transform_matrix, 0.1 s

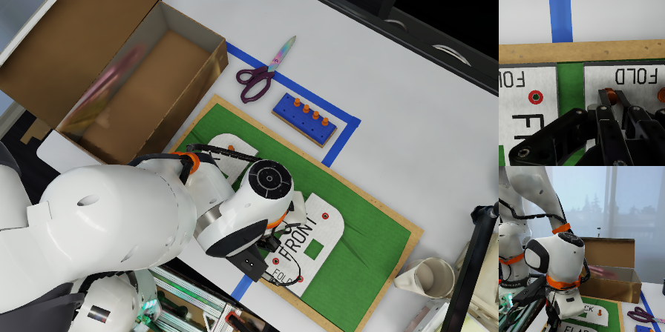R 228 -196 45, -20 6 -98, 21 98 2, 12. Camera 142 -297 1051, 22 17 -96, 45 -89 -5
matrix: -0.958 0.206 -0.200 0.228 0.197 0.978 0.064 -0.196 0.209 0.022 -0.978 0.045; gripper: 0.012

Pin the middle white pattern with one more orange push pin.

matrix: -0.961 0.189 -0.202 0.231 0.186 0.982 0.035 -0.202 0.205 -0.004 -0.979 0.036; gripper: 0.000
